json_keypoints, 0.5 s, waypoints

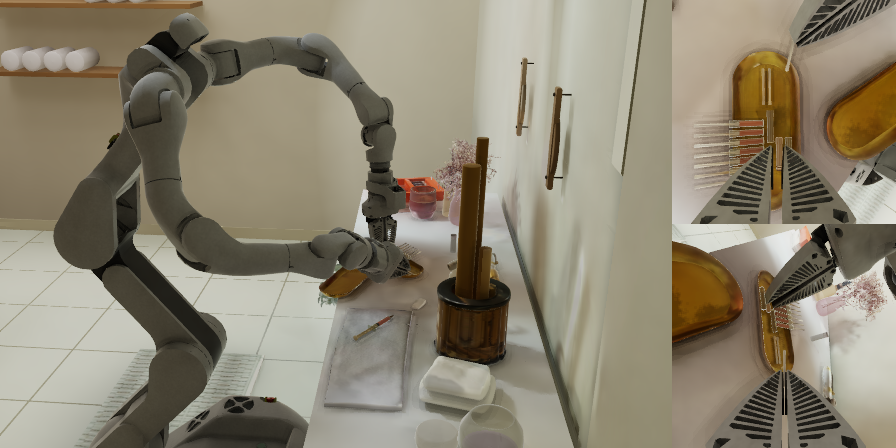R 543 76 42, 41 78 -47, 53 22 82, 2. L 483 211 24, 6 -9 -99, -81 -58 0, 12. Camera 552 -1767 836, -10 93 -34, 99 10 0
{"right": {"points": [494.0, -18.1, 99.0, 536.9, 73.2, 33.1, 548.6, 78.1, 51.2]}, "left": {"points": [475.0, 221.7, 143.0, 469.6, 202.0, 23.7, 495.5, 220.6, 23.7]}}

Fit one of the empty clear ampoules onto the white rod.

{"right": {"points": [493.8, -18.0, 98.8, 537.4, 73.6, 33.9, 547.9, 78.0, 50.3]}, "left": {"points": [473.9, 222.2, 138.2, 471.5, 205.0, 18.8, 491.1, 219.1, 18.9]}}
